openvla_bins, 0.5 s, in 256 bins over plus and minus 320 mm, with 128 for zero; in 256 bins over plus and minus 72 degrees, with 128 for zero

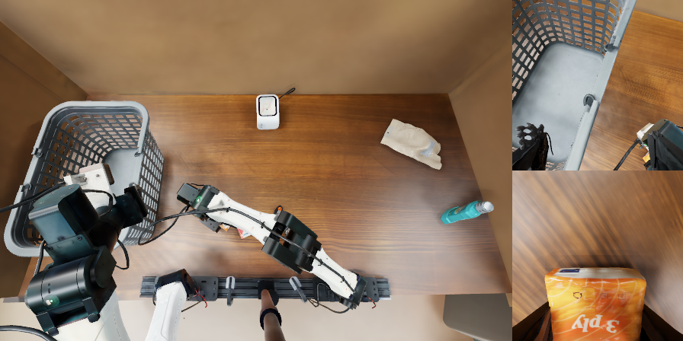R -125 166 862, 1 35 94, 57 -77 28, 54. L -297 55 538, -24 -39 89, 94 -31 12, 72. Camera 885, 0 -36 -93

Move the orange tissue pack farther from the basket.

172 116 116 128 135 143 120 128 128 128 128 128 128 176
